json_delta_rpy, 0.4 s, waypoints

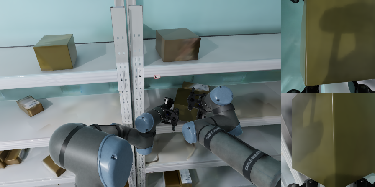R 598 -285 72, 66 1 -76, 74 -20 64, 48. L 629 -145 72, 80 -51 -32, -33 9 -94, 47. Camera -181 -5 696, 83 4 -55, 3 -100 -2

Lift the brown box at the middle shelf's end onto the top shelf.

{"right": {"position": {"x": -7.8, "y": -0.6, "z": 11.1}, "rotation": {"roll": 0.3, "pitch": -0.3, "yaw": 0.2}, "grip": 0.54}, "left": {"position": {"x": -10.6, "y": -6.2, "z": 10.6}, "rotation": {"roll": -0.2, "pitch": -0.2, "yaw": -0.4}, "grip": 0.53}}
